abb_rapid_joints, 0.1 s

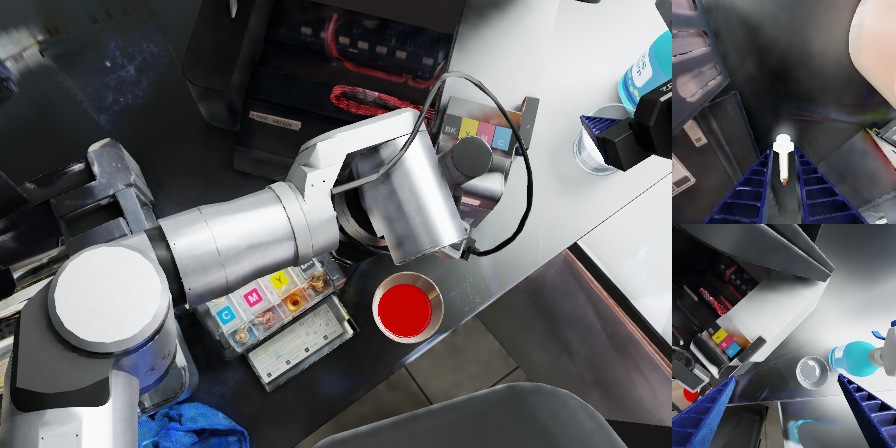R joints 45 -95 -69 -135 -96 65 -64, 342 -325 268, 54 14 -83, 25 -97 0, 103. L joints -89 10 -81 -72 71 82 133, 353 -66 17, 10 8 -99, -79 62 -3, 24. Camera 171 6 929, 20 -6 -98, -28 -96 0
T_ROB_R: MoveAbsJ [45.1,-95.3,-68.7,-135.2,-96.1,64.8,-63.8], vmax, fine, tool0;
T_ROB_R: g_MoveTo 103.4;
T_ROB_L: MoveAbsJ [-89.2,10.3,-81.2,-71.9,70.8,81.9,132.7], vmax, fine, tool0;
T_ROB_L: g_MoveTo 24.1;

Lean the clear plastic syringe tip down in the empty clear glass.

T_ROB_L: MoveAbsJ [-89.4,10.0,-81.6,-72.9,69.8,81.9,131.4], vmax, fine, tool0;
T_ROB_L: g_MoveTo 25.3;
